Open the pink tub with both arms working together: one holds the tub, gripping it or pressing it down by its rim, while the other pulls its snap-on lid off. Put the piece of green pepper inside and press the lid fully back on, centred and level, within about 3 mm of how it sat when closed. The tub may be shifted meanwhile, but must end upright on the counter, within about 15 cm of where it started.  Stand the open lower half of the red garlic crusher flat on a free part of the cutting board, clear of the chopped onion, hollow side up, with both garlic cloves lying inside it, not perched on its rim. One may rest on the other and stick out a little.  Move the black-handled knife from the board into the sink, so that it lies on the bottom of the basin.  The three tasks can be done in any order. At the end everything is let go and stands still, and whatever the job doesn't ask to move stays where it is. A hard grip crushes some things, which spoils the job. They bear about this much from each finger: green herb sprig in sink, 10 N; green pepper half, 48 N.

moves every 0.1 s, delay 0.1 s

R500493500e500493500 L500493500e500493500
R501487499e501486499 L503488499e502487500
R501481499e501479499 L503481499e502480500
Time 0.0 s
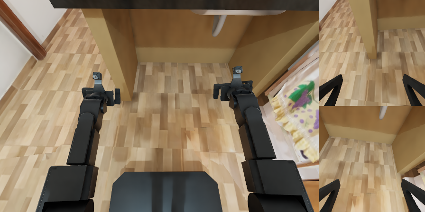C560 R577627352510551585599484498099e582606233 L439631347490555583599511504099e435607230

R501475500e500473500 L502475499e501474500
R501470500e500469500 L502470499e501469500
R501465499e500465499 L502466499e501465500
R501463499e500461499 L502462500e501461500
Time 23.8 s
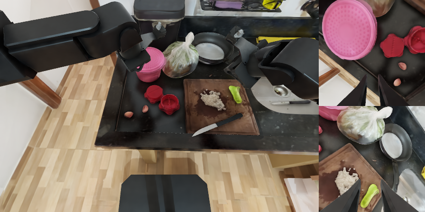C560 R547579330479567571561452563018e629546267 L482586338501595530546526415018e406532301

R469520509516483493500 L519513517500513512500
R471522510517483492500 L515513513500510510500e531480517
R470522509517483492500 L510506512501507506500e524475513
R471523510516484492500 L505501509501504506500
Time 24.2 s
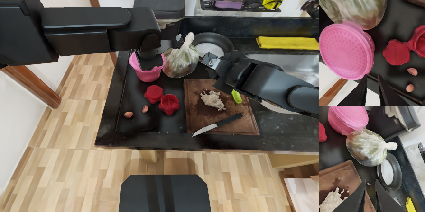C560 R535583334466548581540430559015e625551271 L489590343495595530529530409018e417526307

R470522510516483493500 L502502504500502503500
R471522512517483492500 L502505499
R472522512518484492500 L501503499e508483503
R471521513518484492500e480517512 L501503499e510479504
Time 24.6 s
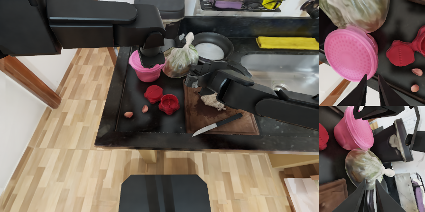C560 R522587338447528580518411542015e619556276 L490590344494595530526531409018e420521309

R472519514517484492500e479515512 L499498502501501503500
R474519514516486493500 L503500499
R480516513514489493500 L503501498
R482515511511490494500 L502502499e508485502
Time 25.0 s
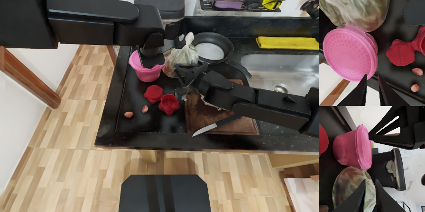C560 R510592342430513571500402518015e612561281 L489590344492595531525532409018e422516310

R487508510508493496500 Le508482502
R492505511506497497500 L496497502
R495502506503498498500 L498496502
R497503503 L500498501
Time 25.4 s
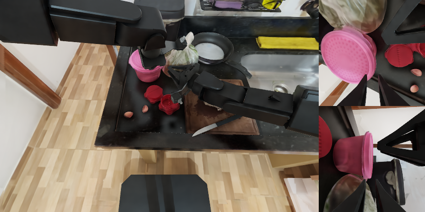C560 R506595345424509565494400507015e608562284 L490591344492595530525531408018e424514310

R498500502
R498500502 L499498500
R498500502
R498500501
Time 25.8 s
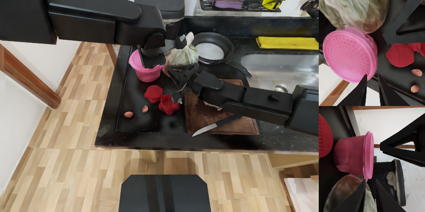C560 R506595345424509565494400506015e607562284 L490591344492595531525532409018e424513310

R498500501
hold
hold
hold
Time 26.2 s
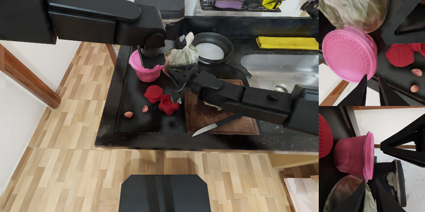C560 R505595345424509565493400506015e607562285 L490591344492595530525531409018e424513310

hold
R497502502 L500504502
R494504504 L500508505
R492507505 L500512506
R493507504 L500513506
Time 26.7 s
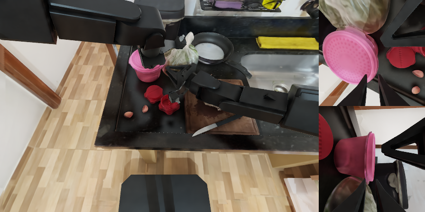C560 R503597346424509564493400507015e605563286 L490591346493595531526532409018e425513311

R496506503 L500513502
R497505502 L500513500e506502502
R497505502 L500512500e506501502
R497504502 L499509500
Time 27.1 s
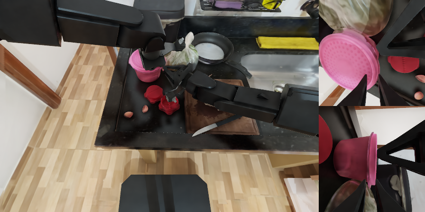C560 R501598348424509565493400507015e602564287 L490596346492595530525531408018e426514311

R497503502 L500507501
R497503502 L500509500
R497502502 L500508499
R498501500 L500508497
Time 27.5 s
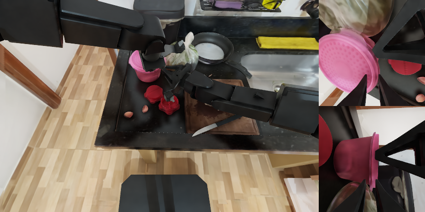C560 R500599349424510565493400507015e601565288 L490597347493595531526532409018e427514312

L500506498
L501505498
L501505498
L501505498
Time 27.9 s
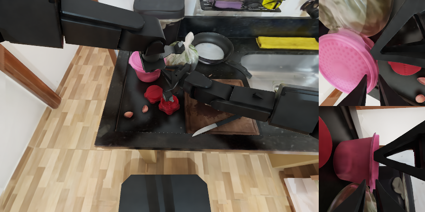C560 R500599349424510565493400507015e600565288 L490598347492595530526531409018e427515312

L500504499
L500503499
L500503499
L500503499500500500482
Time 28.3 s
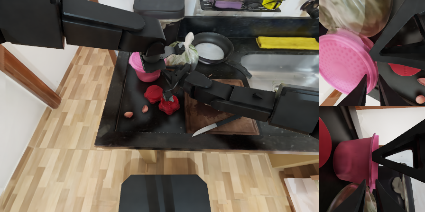C560 R500599349424509565494400507015e600565288 L490598347492595531525532409018e428515312

L500503498500500500481
L500504496498500500491
L500504496498500500492
L499504496499500500492
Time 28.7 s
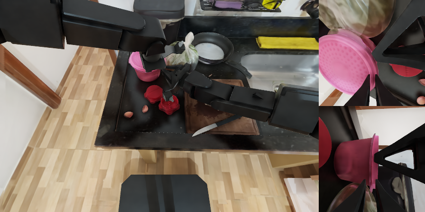C560 R500599349424509565493400507015e600565288 L490597348492595532526533409008e428515312

L499504497499500500492
R499499503 L499504496
R496500504 L500504496
R494500504 L500504496
R491499503 L500504496
R492499504 L500504496
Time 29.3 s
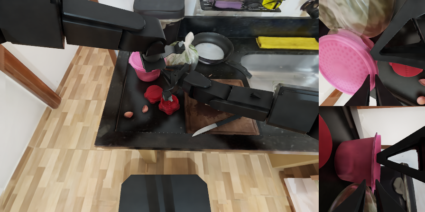C560 R499600350424510565493400507015e599565288 L490597348492595532526533409008e428515312

R493499505 L500504496
R496498503 L499504496
R497497502 L500504496
R498496502 L500504495
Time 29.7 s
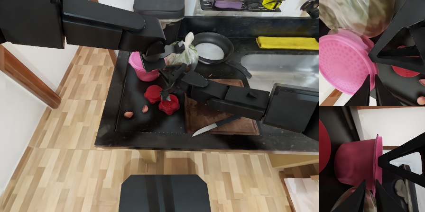C560 R498601351424510565493400507015e598566289 L490597348492594532526533409008e428515312

R498497502 L500504495
R498496502501500501484 L500504495
R498496502501500501484 L500504495
R498500501 L500504495
L500504495
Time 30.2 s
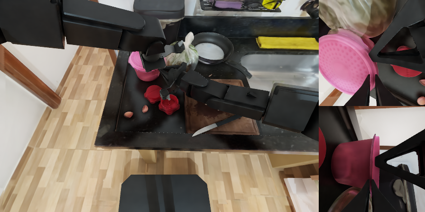C560 R497600351424508565494400506003e597566289 L490597348492594532527533409008e428515312

L500504495
L500504495
L500504495
L500504495
L500504495
L500504495
L500504495
L500504495
L500504495
R500502499 L500499495
R501505499 L500495496
R501508499 L500489497
R502510499 L501483498
R502506499 L502478498
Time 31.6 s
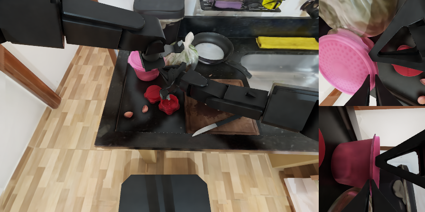C560 R497600352423507564495400505003e597566289 L489597348491595531527532409008e427515312

R504503500 L503476498
R506500501 L505471500
R506496501 L506468501502502498492
R505497498 L505471503502502498492
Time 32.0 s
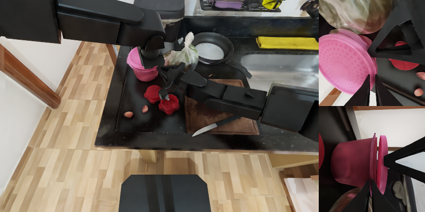C560 R496600352424508564494400505003e596566289 L490592346491595529525531408008e427511311

R503498496 L502476505e500478497
R504499497 L501480505e500481498
R504500497 L498483506503500500492
R504500497 L499491502
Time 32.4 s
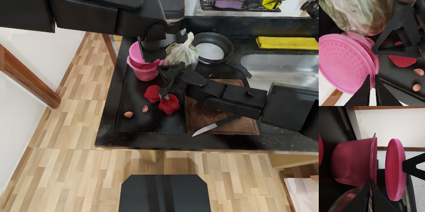C560 R496599352424508564494400505003e597566289 L490588347493595530525531408008e427508311

R504500497 L499492501
R504499498 L499492501
R502499499 L499492501
L500492502
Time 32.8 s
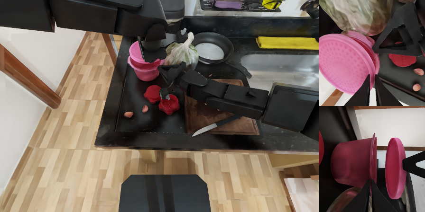C560 R497599352424508565494400505003e597566289 L491588347493595530524531408008e427507311

L500494502
L499496502
L499498500
L499498501
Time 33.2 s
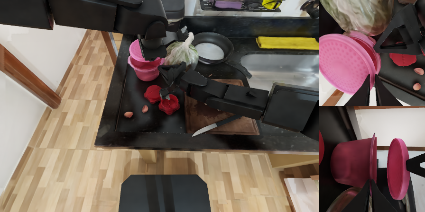C560 R497599352424508565494400505003e597566289 L491586348493595531524531408008e426506310

L499498501
L499498501
L499498501
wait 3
L495499494
L491499488
L481499474
L475500463
R500499500500500500514 L470501456
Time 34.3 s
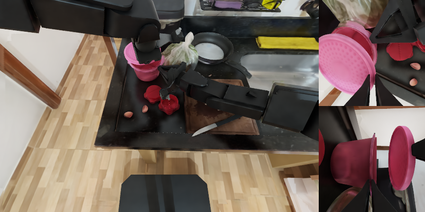C560 R497599351424508564494400505003e597566289 L484586340493595531527531409008e418506307

R500499500500500500514 L470501453
R501499500500500500511 L471500452
R500498501 L471500452
R506496496 L475500458
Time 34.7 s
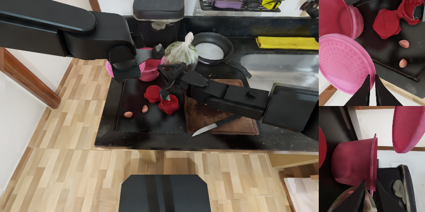C560 R497600351424508564494400506015e598566289 L472586326493595531527531409008e406506301

R511494491 L478500462
R520490487496504502500 L486499474
R524489484492508503500 L491499482
R523487483488512506500 L497499492
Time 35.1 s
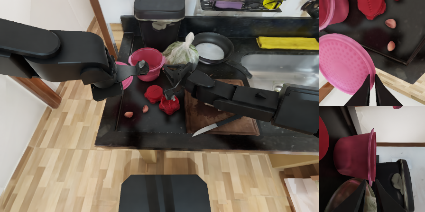C560 R505598348429512569495401512015e604564286 L463586313493595530525530408008e397506294

R522485487484516509500 L499499497
R520484488484517510500
R521484488485517510500
R522488488484517510500
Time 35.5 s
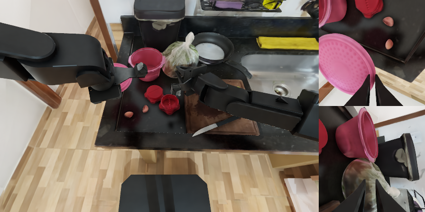C560 R515595345446523581511406533015e611563280 L463586312493595530525530408008e396506294

R523489489484518509500
R523489490484518509500
R523489491484518510500e507507484
R525491492485518509500e506507485
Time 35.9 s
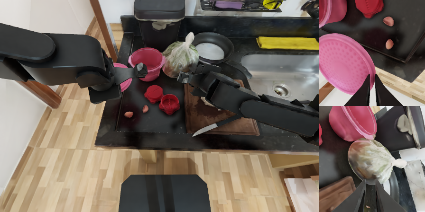C560 R526594341467540585534421550015e615564275 L463586312493595530525531408008e396506294

R525493491484519509500
R525494492485519508500
R524493493486518509500
R525497492484518509540
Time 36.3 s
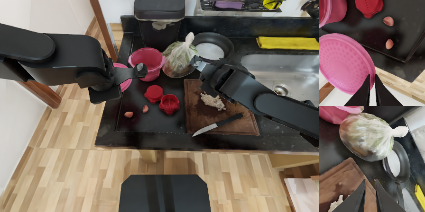C560 R537593338485559580558440555015e617566270 L463586312493595530525531408008e396506294

R528497493484519509540
R527496494485520509529
R527498494484520508510
R526501493484519508500
